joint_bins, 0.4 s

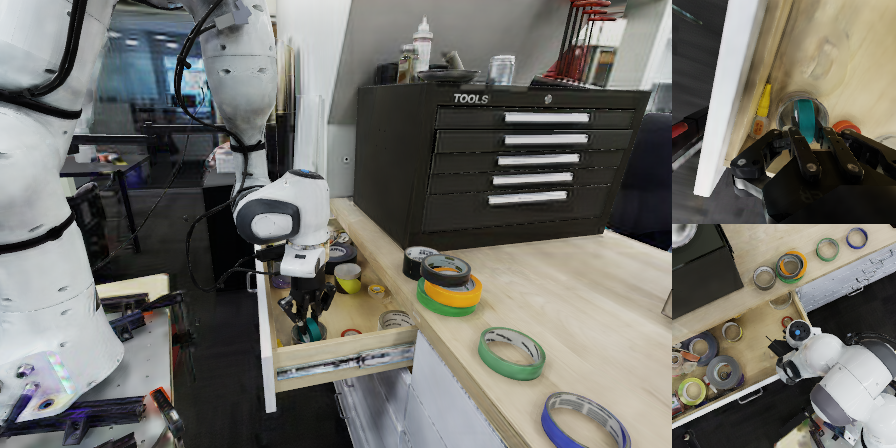R joints 5 26 -2 -150 11 177 73, 406 8 -94, 0 0 -100, 99 15 0, 21. Camera 181 -546 380, 43 83 -36, 89 -45 2

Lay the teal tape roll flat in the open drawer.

142 96 113 116 124 105 130 1
